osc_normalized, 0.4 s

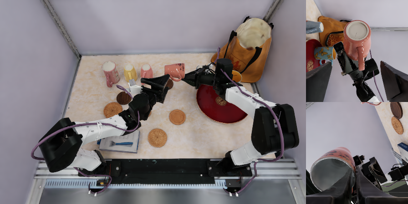R 372 -90 232, 44 86 -25, -50 1 -87, 7. L 321 -13 260, 93 -37 0, 0 -1 100, 86. Camera -107 17 855, 49 4 -87, 1 -100 -4

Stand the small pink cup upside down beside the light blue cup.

[0.000, 0.008, -0.002, 0.002, 0.003, 0.013, 1.00, 0.167, -0.070, 0.015, 0.001, -0.002, -0.006, -1.00]
